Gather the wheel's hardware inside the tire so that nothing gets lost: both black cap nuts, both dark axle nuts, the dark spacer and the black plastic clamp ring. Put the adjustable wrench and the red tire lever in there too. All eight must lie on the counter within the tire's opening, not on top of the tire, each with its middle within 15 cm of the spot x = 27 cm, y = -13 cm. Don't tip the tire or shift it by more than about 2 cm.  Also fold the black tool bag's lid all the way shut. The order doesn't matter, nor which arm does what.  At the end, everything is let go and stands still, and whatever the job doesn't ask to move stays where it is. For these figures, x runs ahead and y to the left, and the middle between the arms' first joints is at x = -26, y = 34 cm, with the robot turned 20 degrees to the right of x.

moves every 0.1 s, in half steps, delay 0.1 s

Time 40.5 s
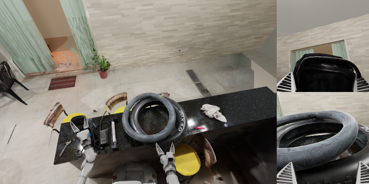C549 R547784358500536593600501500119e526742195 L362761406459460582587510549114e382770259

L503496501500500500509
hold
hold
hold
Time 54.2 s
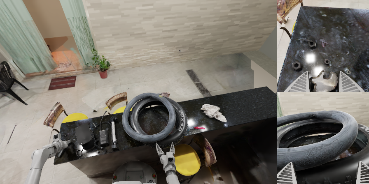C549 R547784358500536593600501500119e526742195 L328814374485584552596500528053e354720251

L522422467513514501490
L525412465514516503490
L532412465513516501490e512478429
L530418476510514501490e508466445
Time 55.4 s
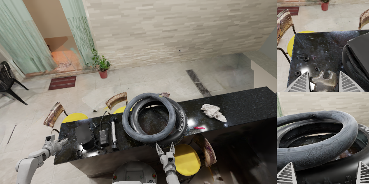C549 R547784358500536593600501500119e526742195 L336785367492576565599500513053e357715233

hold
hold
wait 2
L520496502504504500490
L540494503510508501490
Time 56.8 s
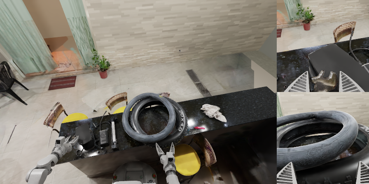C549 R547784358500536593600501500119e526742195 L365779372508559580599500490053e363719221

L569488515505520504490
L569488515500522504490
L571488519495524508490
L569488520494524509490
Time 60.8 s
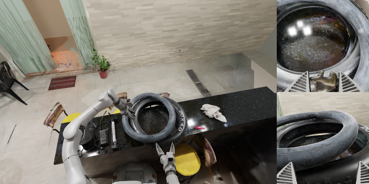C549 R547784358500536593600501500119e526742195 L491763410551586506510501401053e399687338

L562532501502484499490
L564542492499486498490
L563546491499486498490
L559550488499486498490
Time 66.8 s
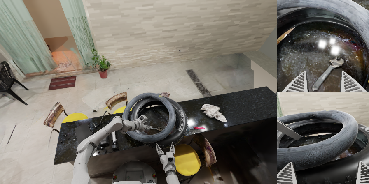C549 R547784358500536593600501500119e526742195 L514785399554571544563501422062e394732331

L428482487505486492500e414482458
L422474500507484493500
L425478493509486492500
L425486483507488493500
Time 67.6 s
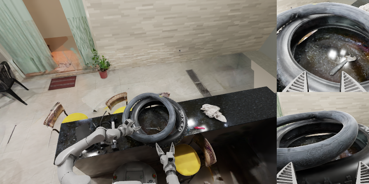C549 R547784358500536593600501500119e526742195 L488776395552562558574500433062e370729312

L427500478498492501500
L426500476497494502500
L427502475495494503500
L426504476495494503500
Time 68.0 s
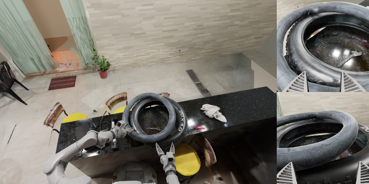C549 R547784358500536593600501500119e526742195 L473774390549564559578499437062e360721298

L426504476497494502500
L427508475496494505500e475464428
L427514471494494506500e482464426
L429528460492496505500
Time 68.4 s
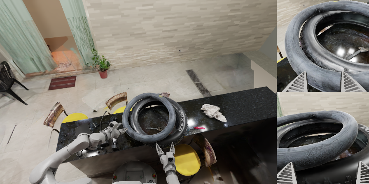C549 R547784358500536593600501500119e526742195 L459772387546565561580500440062e355711284

L430530461492496503500
L427532463492494505500e493510426
L422544455489494505500e493586433
L423554447485494502500e495602437
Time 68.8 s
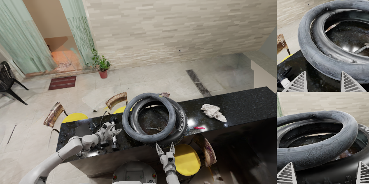C549 R547784358500536593600501500119e526742195 L445772383542566562582501443062e354712271

L431542454487494501500
L431524466491494501500
L431518470494494502500
L430520469494494502500e503516441
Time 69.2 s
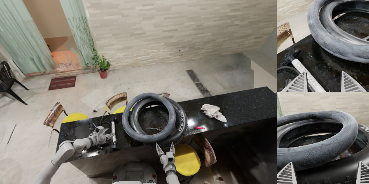C549 R547784358500536593600501500119e526742195 L431775377539569561585500447062e354723260

L430516469495494503500e502500440
L433524465492494503500
L431522466492494503500
L427516468495494503500e506496449
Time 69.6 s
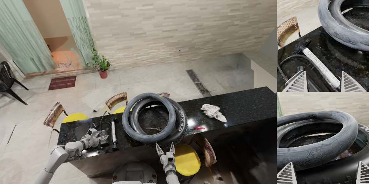C549 R547784358500536593600501500119e526742195 L420776373536571561586499450062e355725251

L430512471495494503500e504480447
L435522465492496503500
L430518469494494502500
L432516467494494502500
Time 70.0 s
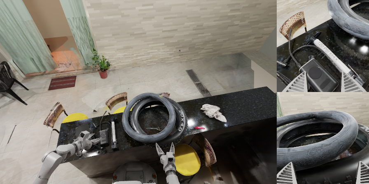C549 R547784358500536593600501500119e526742195 L404777367532573560588500453062e356722240

L431518466494494502500e506458446
L430520464494494502500e507446444
L435528461492494503500
L435528461492494503500
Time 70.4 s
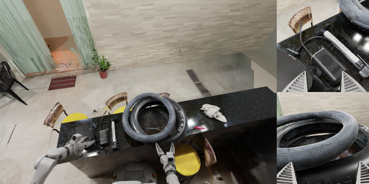C549 R547784358500536593600501500119e526742195 L391779361529575559590500457062e358717230

L433522465495494503500
L435522465497494502500e512464459
L438526461494492502500e511462462
L436534455490488504500
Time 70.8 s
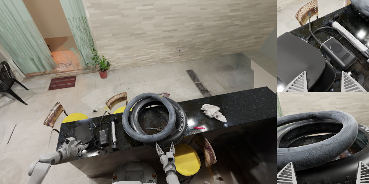C549 R547784358500536593600501500119e526742195 L381782356526577559592500460062e360714224

L440530458490488504500
L442532457490488504500
L444540453490488504500
L448540455492488503500e512478474
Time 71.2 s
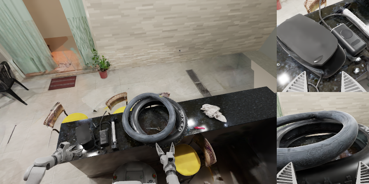C549 R547784358500536593600501500119e526742195 L370789348520580556595499468062e362711219

L454546461492488503500e509480480
L456554464490488504500
L463552471492490503500
L470532483496494505500
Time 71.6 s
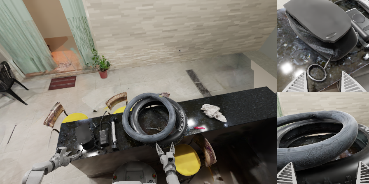C549 R547784358500536593600501500119e526742195 L362799341515584553597499475062e363709217

L481528496
L489532502
L489532505
L490524506
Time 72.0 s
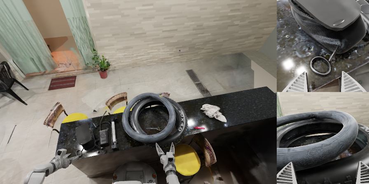C549 R547784358500536593600501500119e526742195 L360805340514584552597499476062e363710217

L490518506
L492514505
L492512505
L492510505
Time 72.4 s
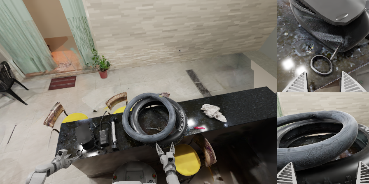C549 R547784358500536593600501500119e526742195 L360808341514584552597499476062e363711218

L493510504
L492512503
L492510503
L492504503
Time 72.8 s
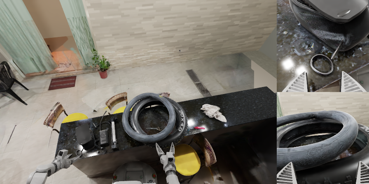C549 R547784358500536593600501500119e526742195 L360810341514584552597499476062e362711219

L492500503
L494500502
L494500502
L496500500
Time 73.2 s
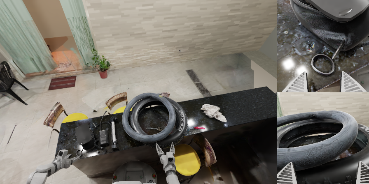C549 R547784358500536593600501500119e526742195 L359810342513584553597500476062e362711219

hold
hold
hold
L504512521499510498511
L508526542499520498511
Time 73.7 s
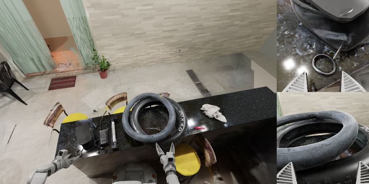C549 R547784358500536593600501500119e526742195 L359811343514584552597500474066e361711221

L509526540500514500507
L507522526
L504518517
L505514516
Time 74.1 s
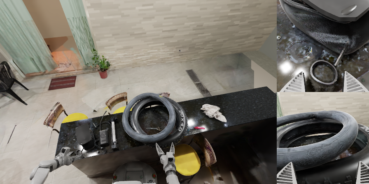C549 R547784358500536593600501500119e526742195 L360817348517584551595500468071e358712228

L505510511
L506508510
L505506508
L504506507
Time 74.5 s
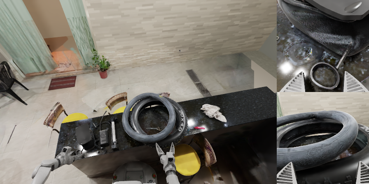C549 R547784358500536593600501500119e526742195 L360819350517584551595500468071e358713230

L505504504
L504502502
L504500502501500497460
L504500502501500497460
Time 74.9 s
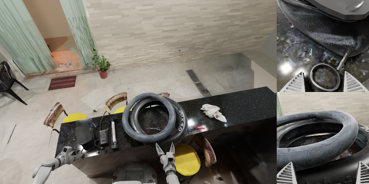C549 R547784358500536593600501500119e526742195 L360820351517584551595501468054e357713231

L506500501501500497460
L507500500501500497460
L506500498500500500460
L503500498500500500460
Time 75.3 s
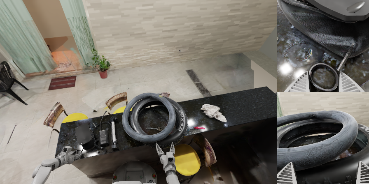C549 R547784358500536593600501500119e526742195 L361819351518584551595500468053e357713231

L492494495
L484488494
L482472483
L481462474
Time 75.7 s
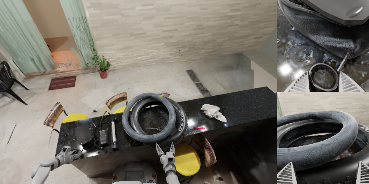C549 R547784358500536593600501500119e526742195 L359814350518583552595500468053e358711227

L486442466504508500490
L490422466510514496490
L499406472513516494490
L505398478516516495490
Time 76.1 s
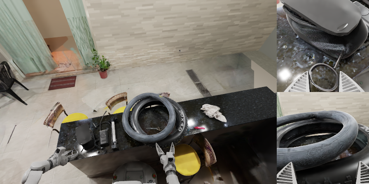C549 R547784358500536593600501500119e526742195 L359797345526578556591499459053e362707220

L509408487514514496490
L509420492511510498490
L505456497504506500490
L503488498
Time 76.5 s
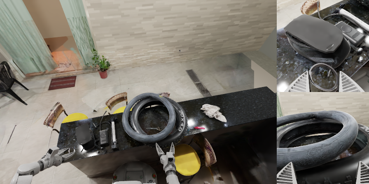C549 R547784358500536593600501500119e526742195 L360784344531574559589500454053e364705216

hold
hold
hold
L514494515505502497490
L525490529508504495490
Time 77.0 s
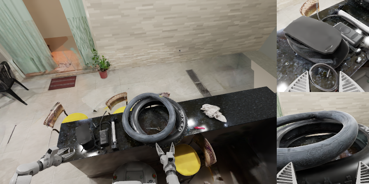C549 R547784358500536593600501500119e526742195 L362784345533573560588499452053e364706216

L536484546515504493490
L543478556518504491490
L536480546515504493490
L536480546515504493490
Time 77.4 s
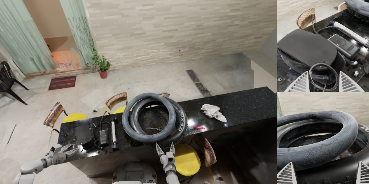C549 R547784358500536593600501500119e526742195 L370781354539565565586499450053e363710218

L544482550516504492490
L549480554518504491490
L550478553518506491490
L553478554518506491490
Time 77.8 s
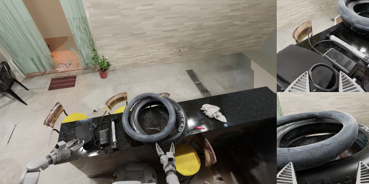C549 R547784358500536593600501500119e526742195 L380778363546555570584499446053e362715221

L549480552519504493490
L552482548512504497490
L558482546504506500490
L558486543500508500490
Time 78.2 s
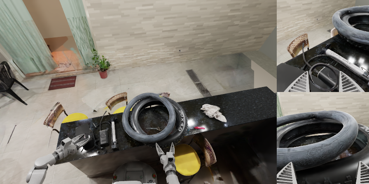C549 R547784358500536593600501500119e526742195 L391775372550549572582500443053e360717227

L560490542498506501490
L562492541499506503490
L562494539499508503490
L561494537498506501490
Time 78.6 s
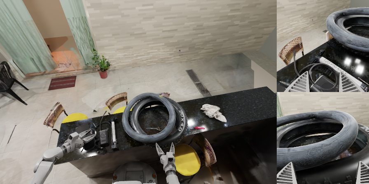C549 R547784358500536593600501500119e526742195 L402774379552550569580500440053e357716235

L564494537498506501490
L563496536499506503490
L563494536499506503490e490496556
L565494535499506503490e493496559
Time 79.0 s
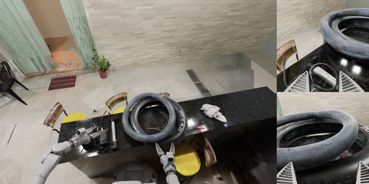C549 R547784358500536593600501500119e526742195 L414774385555551567578499437053e354714245

L560490535499506503490
L562492534499508503490
L563494536500506504490
L561490537502506503490
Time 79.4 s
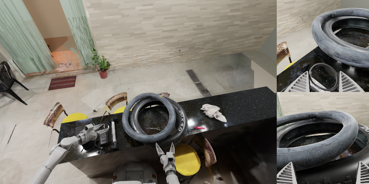C549 R547784358500536593600501500119e526742195 L427773392557552564575499434053e353711257

L563490536501506502490e504472569
L562492539499506503490e510462575
L558474546505506504490
L557470549506506506490
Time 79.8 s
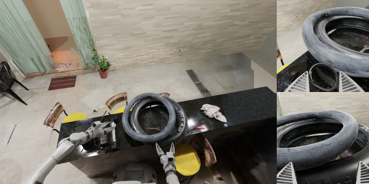C549 R547784358500536593600501500119e526742195 L442778396560555558571497430053e354707271

L562456556509506504490
L567446561509506504490e502580570
L583448563508508502490e509612582
L598450565508510502490e523612596
